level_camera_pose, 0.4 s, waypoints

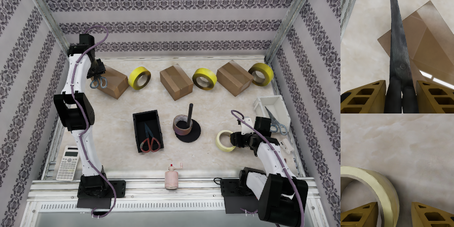R 302 921 393, -21 84 50, 97 14 17, 31. L -369 795 675, -16 92 36, 92 1 40, 29. Camera 961, -1 87 49, 100 1 0
R576730348479584550597514517031 L408699419484592536592501540029

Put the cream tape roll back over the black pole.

R575731348478585549597515518031 L416706427472590534579501561000
